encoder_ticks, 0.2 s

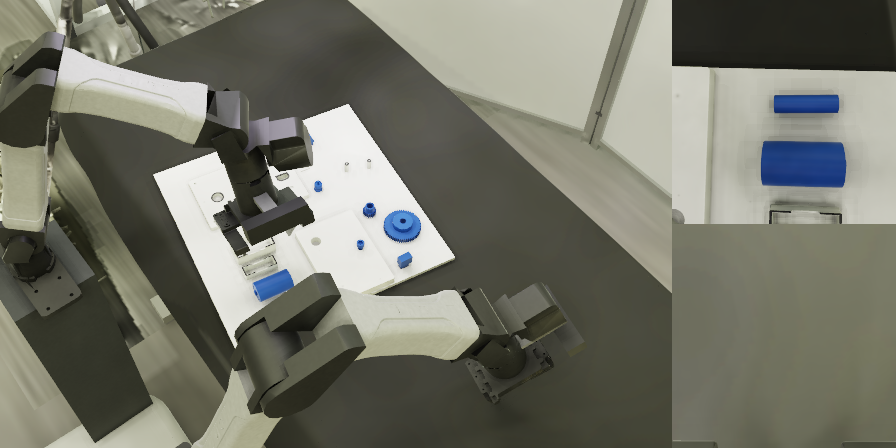R joints -16 113 79 -30 1 0, 412 -370 34, 42 -14 -90, -28 -96 1, 13. L joints -36 106 82 -54 19 64, 295 19 78, -3 -37 -93, -98 19 -5, 73. Camera -62 -598 1098, 37 45 -81, 78 -63 0
1863,3335,2949,1708,2056,2051,13,1642,3257,2985,1431,2260,2779,73

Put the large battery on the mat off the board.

1862,3330,2928,1714,2052,2045,0,1638,3273,2967,1432,2254,2781,73
